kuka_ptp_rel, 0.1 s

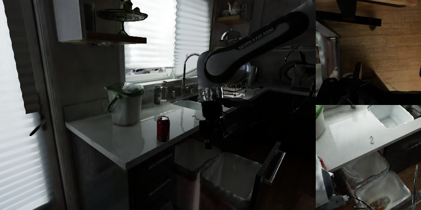R joints 7 -15 5 -139 11 110 0, 365 119 103, -28 10 -95, -9 99 13, 85. Camera 42 646 427, 75 -60 -28, -62 -79 1

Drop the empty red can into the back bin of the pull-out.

PTP_REL {A1 -0.34, A2 0.09, A3 -0.14, A4 1.87, A5 -0.88, A6 1.19, A7 -0.11}
